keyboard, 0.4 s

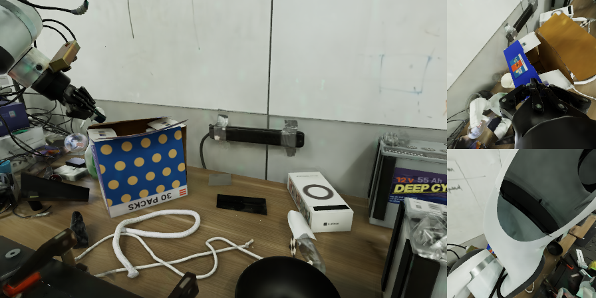R -351 179 736, 57 74 36, 19 31 -93, 0. Camera 448, -1 36 93, 100 3 0

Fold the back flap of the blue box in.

> a8 r17 s5 x1
